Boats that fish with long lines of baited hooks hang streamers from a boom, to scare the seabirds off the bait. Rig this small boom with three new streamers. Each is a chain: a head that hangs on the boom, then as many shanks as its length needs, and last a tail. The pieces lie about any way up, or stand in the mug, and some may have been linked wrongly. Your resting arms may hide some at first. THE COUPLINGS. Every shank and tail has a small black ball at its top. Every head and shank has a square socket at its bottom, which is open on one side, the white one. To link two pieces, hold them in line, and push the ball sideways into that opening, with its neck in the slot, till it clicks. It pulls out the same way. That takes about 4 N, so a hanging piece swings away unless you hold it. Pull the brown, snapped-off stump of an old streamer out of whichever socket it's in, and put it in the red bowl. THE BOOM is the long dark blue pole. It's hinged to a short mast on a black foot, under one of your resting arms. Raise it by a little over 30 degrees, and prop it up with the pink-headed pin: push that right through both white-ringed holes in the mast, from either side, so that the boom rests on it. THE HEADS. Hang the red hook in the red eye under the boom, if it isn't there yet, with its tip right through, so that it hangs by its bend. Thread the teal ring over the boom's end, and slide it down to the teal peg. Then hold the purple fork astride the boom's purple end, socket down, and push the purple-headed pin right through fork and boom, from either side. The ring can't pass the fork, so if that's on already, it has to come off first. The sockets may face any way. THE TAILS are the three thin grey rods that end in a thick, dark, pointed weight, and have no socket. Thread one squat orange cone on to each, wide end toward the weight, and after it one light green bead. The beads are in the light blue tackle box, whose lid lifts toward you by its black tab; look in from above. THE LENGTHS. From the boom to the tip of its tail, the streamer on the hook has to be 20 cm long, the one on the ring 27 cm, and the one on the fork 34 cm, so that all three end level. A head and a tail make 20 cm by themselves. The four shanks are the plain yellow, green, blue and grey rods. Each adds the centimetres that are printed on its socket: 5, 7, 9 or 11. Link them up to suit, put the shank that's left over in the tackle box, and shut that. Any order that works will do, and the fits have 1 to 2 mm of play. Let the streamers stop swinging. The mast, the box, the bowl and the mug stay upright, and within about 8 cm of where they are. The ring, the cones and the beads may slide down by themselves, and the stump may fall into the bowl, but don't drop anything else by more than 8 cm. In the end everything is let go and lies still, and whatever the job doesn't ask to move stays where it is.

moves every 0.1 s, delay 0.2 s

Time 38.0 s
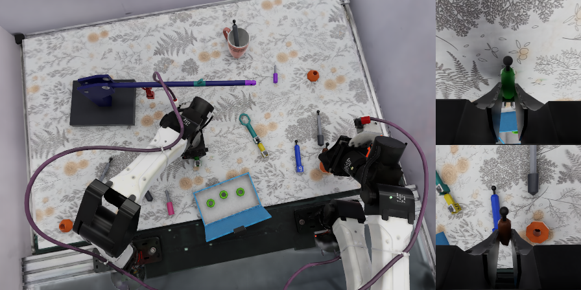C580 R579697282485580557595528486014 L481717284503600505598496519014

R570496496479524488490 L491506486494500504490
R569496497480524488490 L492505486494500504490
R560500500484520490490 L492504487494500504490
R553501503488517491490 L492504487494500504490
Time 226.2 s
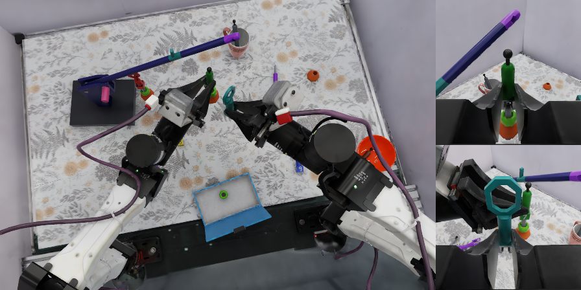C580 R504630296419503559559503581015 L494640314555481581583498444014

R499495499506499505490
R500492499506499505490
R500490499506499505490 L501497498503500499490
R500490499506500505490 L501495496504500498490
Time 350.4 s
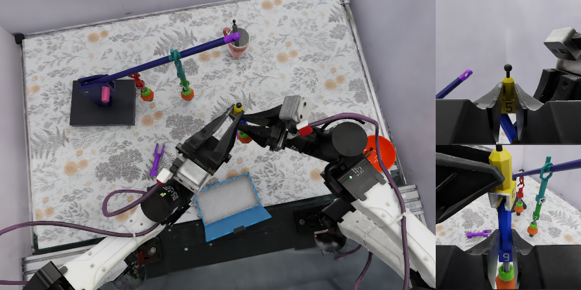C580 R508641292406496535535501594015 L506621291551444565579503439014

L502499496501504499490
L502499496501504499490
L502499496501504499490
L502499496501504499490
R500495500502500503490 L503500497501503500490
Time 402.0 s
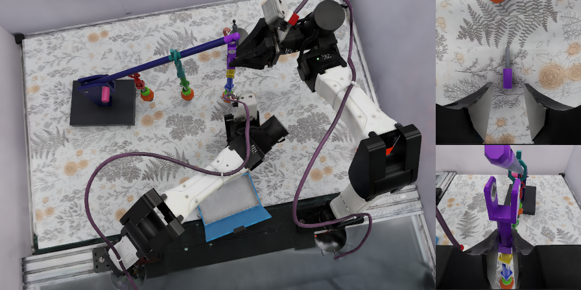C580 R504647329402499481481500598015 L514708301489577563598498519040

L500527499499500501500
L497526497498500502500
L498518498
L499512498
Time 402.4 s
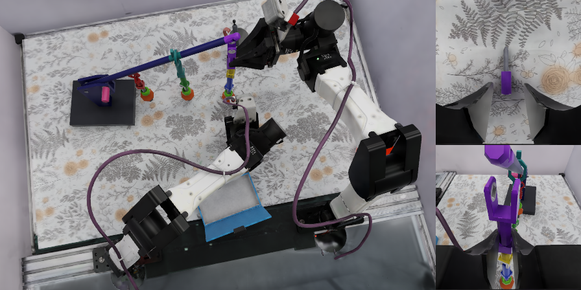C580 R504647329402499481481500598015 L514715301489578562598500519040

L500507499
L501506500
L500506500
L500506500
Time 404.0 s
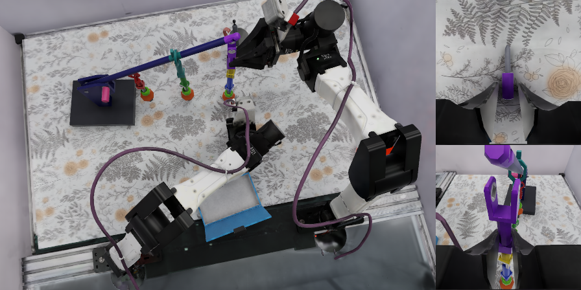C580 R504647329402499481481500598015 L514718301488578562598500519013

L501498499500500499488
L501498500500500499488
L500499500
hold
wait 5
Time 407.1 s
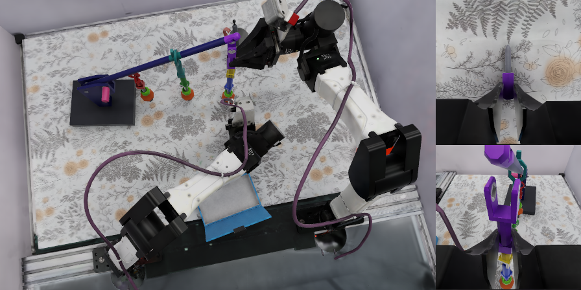C580 R504647329402499481481500598015 L514710298495580560599495516013

L490407509504505479490
L489405507504505478490
L489403505505506478490
L490403504505506477490
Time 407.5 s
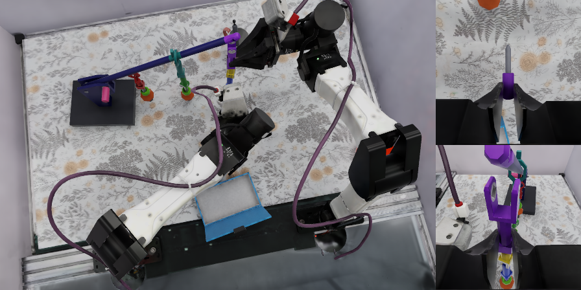C580 R504647329402499481481500598015 L513684299515577562595471514013

L489403503505506477490
L489406505505505478490
L488410507505504479490
L488422510505503482490
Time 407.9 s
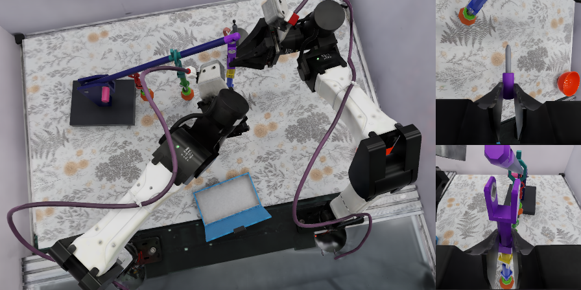C580 R504647329402499481481500598015 L510655301536567565584447509013

L487433513506502485490
L489451517505500490490
L492466521505499493490
L496484523503498497490
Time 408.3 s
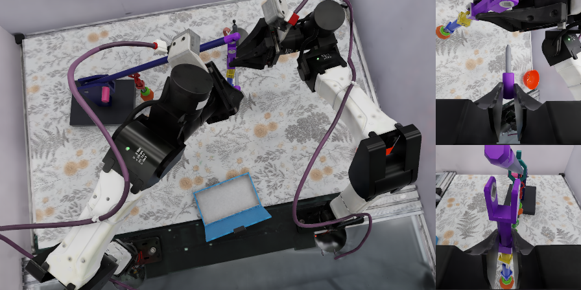C580 R504647329402499481481500598015 L506630304548554569573431503013

L497497523
L498502518
L498501515
L498500511
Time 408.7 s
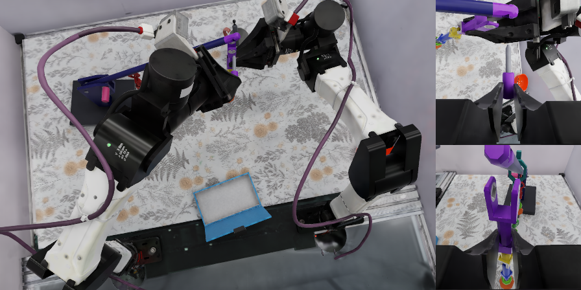C580 R504647329402499481481500598015 L506626308550551570570429502013

L498498511503498500490
L498498512503498500490
L498498512503498500490
L498497511503498500490
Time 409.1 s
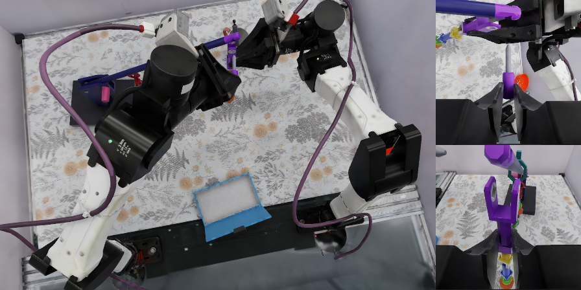C580 R504647329402499481481500598015 L506627308550552569571429503013

L499497510503498500490
L500496508
L500496504
L499496502
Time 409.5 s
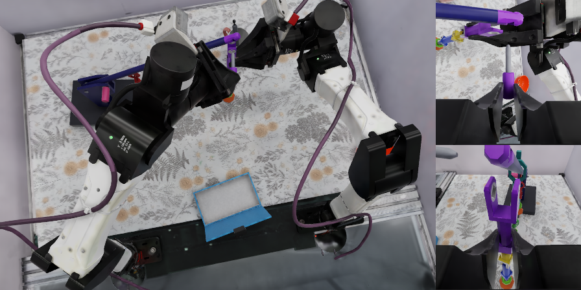C580 R504647329402499481481500598015 L505627310549552570570429503013

L499497501
L498499500
hold
hold
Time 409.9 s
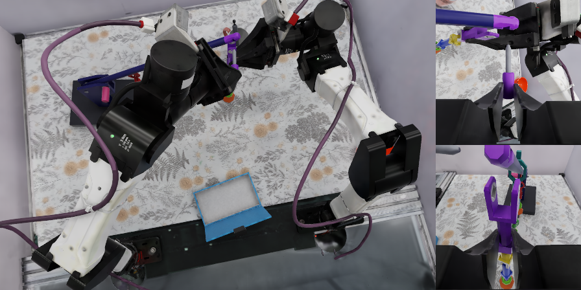C580 R504647329402499481481500598015 L506626310549550571570428502013

hold
hold
hold
R500499500499501500490
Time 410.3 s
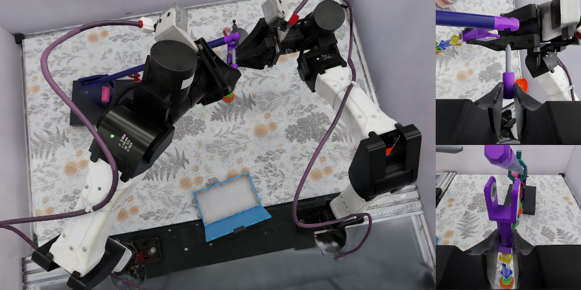C580 R504647329402499481481500598015 L505626311549550571570429502013

R501497500
R501496500498501499490
R501492499
R502488499
R502484499
R502482498
R502481497
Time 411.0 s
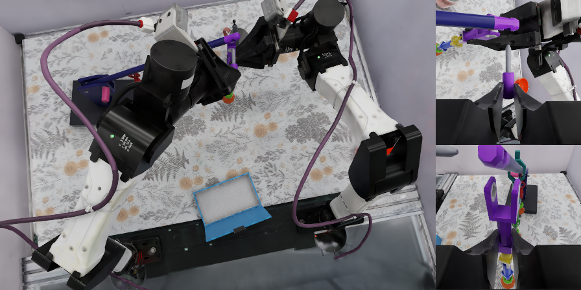C580 R504647329402500481481504598015 L505626311549550571570429502013

R502481497503501501490
R502480497504501501490
R502478497505501501490
R501479497505501502490
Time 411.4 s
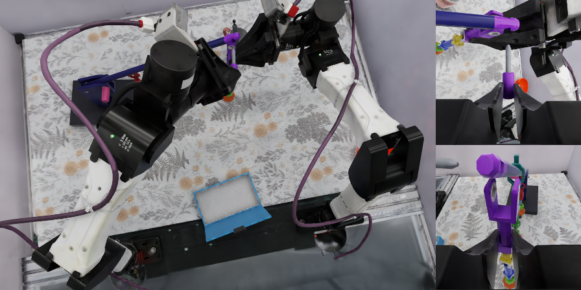C580 R504645329402500481481505598015 L505626311549550571570429502013

R502481496505501502490
R502483496504501502490
R502484496504501502490
R502484496505501502490
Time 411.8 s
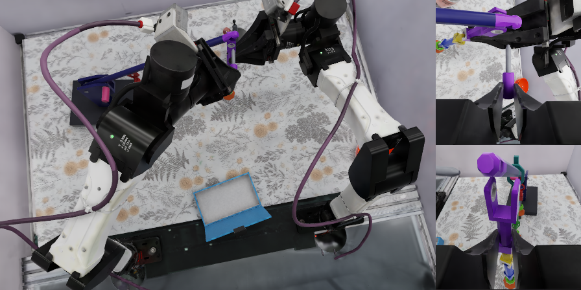C580 R504644330402500481481505598015 L505626310549550571570429502013

R502485497505501501490
R502486496505501501490
R502487497504501501490
R501490498503501501490
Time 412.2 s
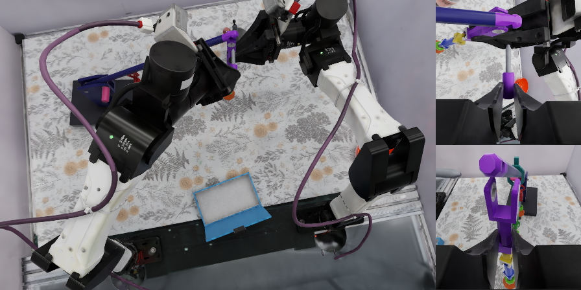C580 R504642329402500481481503598015 L505626310549550571570429502013

R500496500
R500503501
R500505501
R500505500
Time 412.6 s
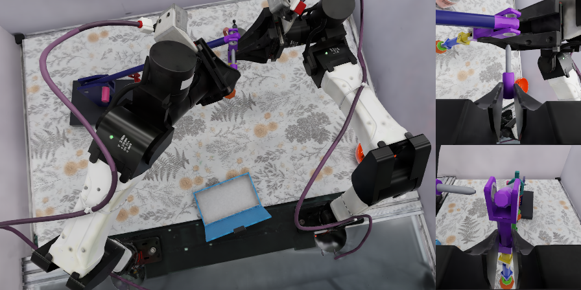C580 R504638329401499483483500599015 L505626310549550571570429502013

R500505500
R500505500
R500505500
R500505500
R500505500
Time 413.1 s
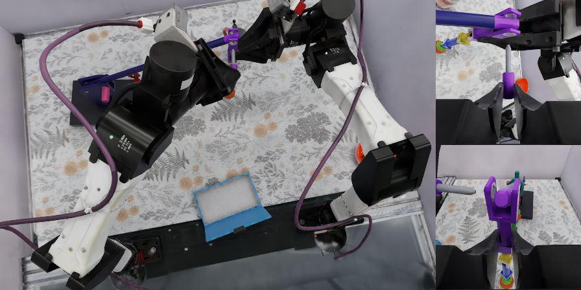C580 R505639329402499483483500598015 L505626310549550571570429502013

R500505500
R500505500
R500504500
R500504500
R500504500
R499504500
R500504501
R500503500
R500501500
R500502501
R500503501
R500503501
R500502501
hold
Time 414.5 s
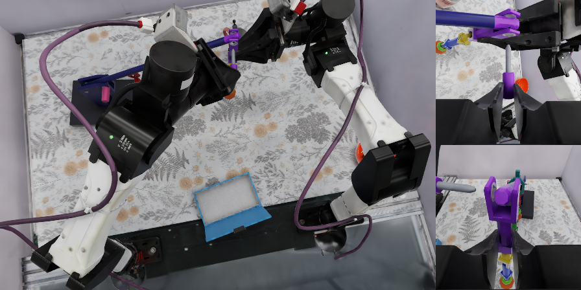C580 R505639329402499482482500598015 L505626310549550571570429502013

hold
L500501501
hold
L501501504499501500490
L501501506
L501500509
L502501513500500500490
L504504510
L504506507
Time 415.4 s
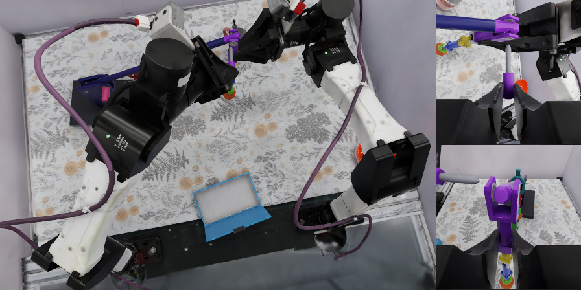C580 R505639329402500482482500598015 L504625312548549572570428503013

L504505505
L504503504
L504503504
L504503504
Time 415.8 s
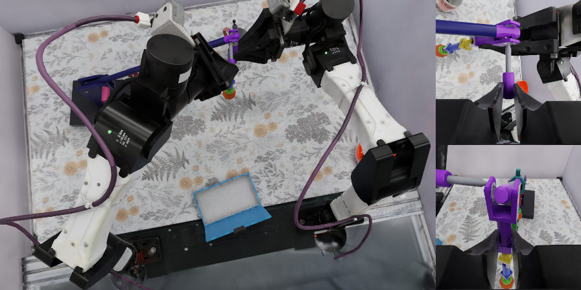C580 R505639329402500482482500598015 L504626313548550572570429503013

L504503504
L503502502
hold
hold
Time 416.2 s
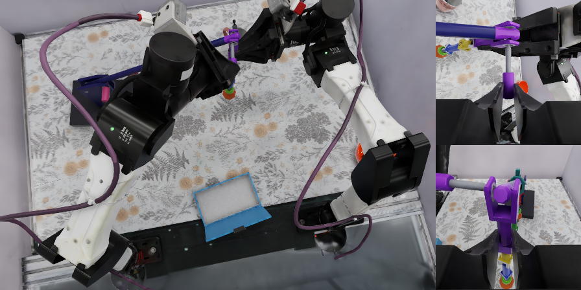C580 R505639329402500482482500598015 L505626314548551572570429503013

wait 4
L500499500
L500499501
L500500502
L500501504
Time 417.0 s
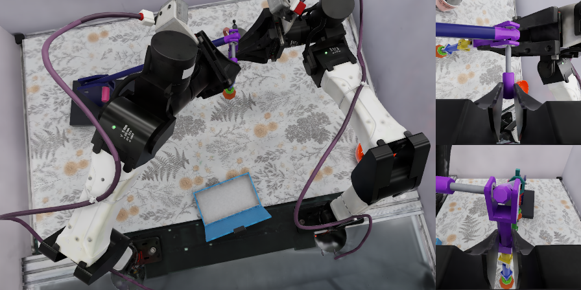C580 R505639329402499482482500598015 L505626314548551571570429503013

L501503507
L501504509499501501490
L500505511
L500505512
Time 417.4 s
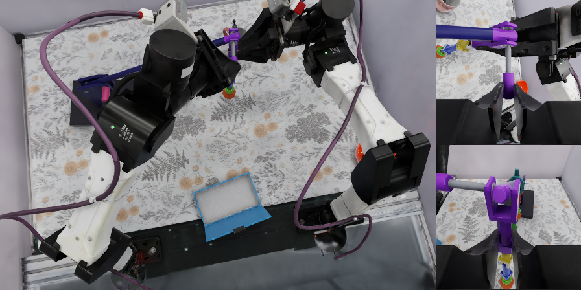C580 R505639329402499482482500598015 L505626315549551571570429502013

L500503509
L500503508
L500503510
L500503511
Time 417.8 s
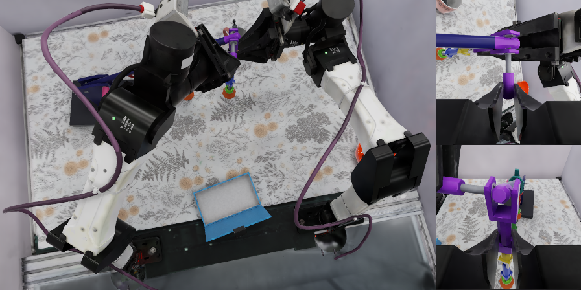C580 R505639329402499482482500598015 L505626316549552570571429502013

L500503514
L501502516
L502502516
L502501517503498499490
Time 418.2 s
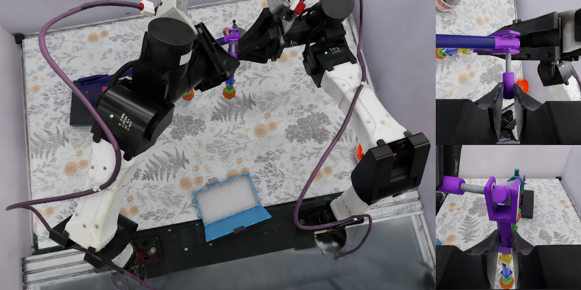C580 R505639329402499482482500598015 L505626317550552569571429502013

L501500512503498499490
L501500509
L501500509
L501499508
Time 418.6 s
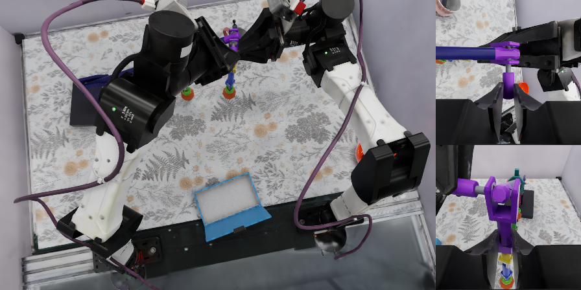C580 R505639329402499482482500598015 L505627320550551570570429502013

L502500508
L502500508
L501500508
L502500508
L502499507
L501500505
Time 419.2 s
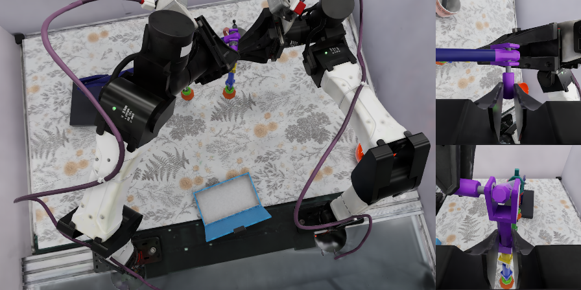C580 R505639329402499482482500598015 L505627320550551570570429502013

L501500505
L501499505
hold
L501499498
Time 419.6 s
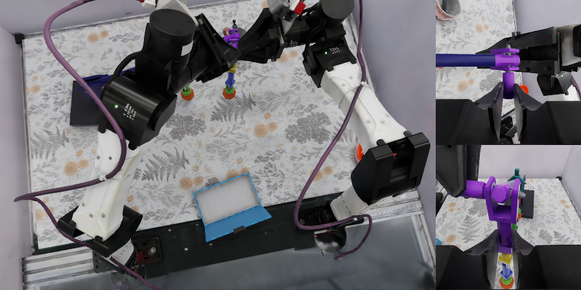C580 R505640329402499482482500598015 L505627322549550571570429502013

L501499498
L501499498
L501499498
L500499499
hold
L500499498
L500499498
L500499499
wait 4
R500502501499500500521 L501502499499500500516
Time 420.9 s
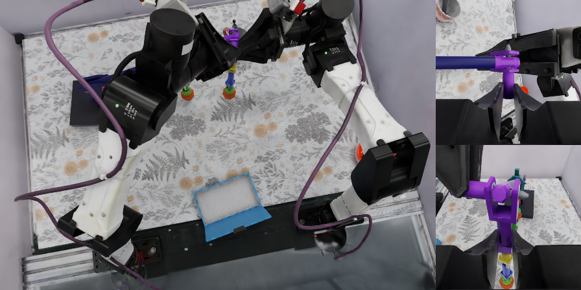C580 R505640329402499482482500598015 L505627322549550571570429502013

R499504502499500500521 L501505499499501501516
R500503501499500500520 L501503499499501501515
R500503501 L500502498499500501500
R502502501499502500500 L499500496499500500500
R504500502499503500500 L498498493499500500500
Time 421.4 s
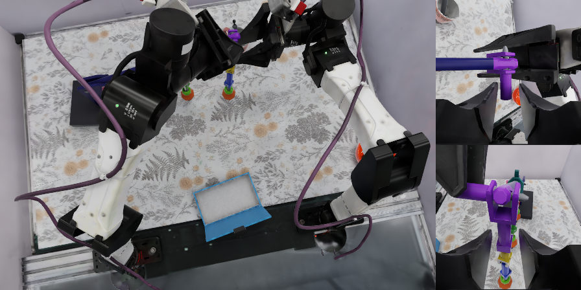C580 R505639329402499482482499598035 L506626323550548572569428500028

R509505507499509499500 L496499490
R514509513498514499500 L496499486
R523517526497525497500 L492496479
R529521537498534495500 L489487472
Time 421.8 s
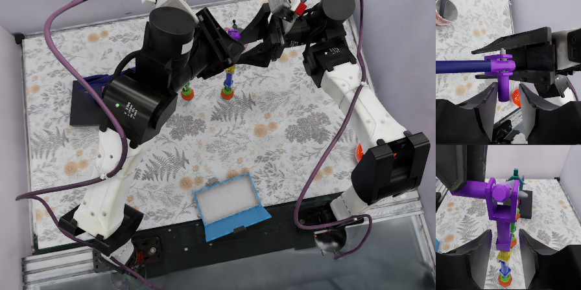C580 R506641330401499486486500599035 L506627323549549572570428501028

R533528552498546492500 L483482466
R536536564498554490500 L480481463
R535547570496559488500 L479486464
R535554573494562488500 L481492466
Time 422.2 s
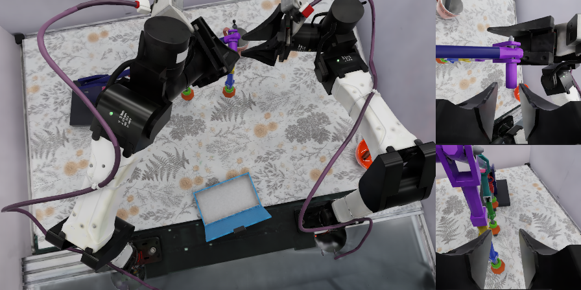C580 R514648342402504521521503598035 L502625317549550572570429502028

R530560569492562487500 L486499472499501500500
R524563563491561487500 L489503478
R512569553489555487500 L493503485
R508574546488550488500 L495505488497501501500
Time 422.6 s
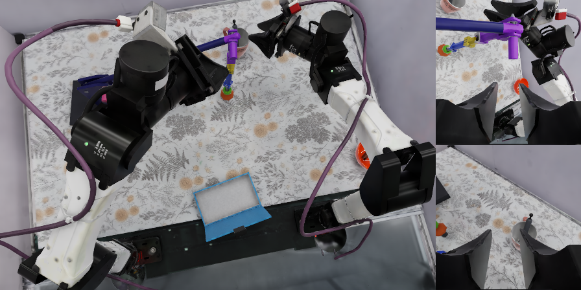C580 R521664360429518568569503572035 L498622309549548573569428500028

R501559537491539490500 L496504490
R494538531495530493500 L496503490
R489513525500519497500 L496503490
R484501519503510499500 L496503490
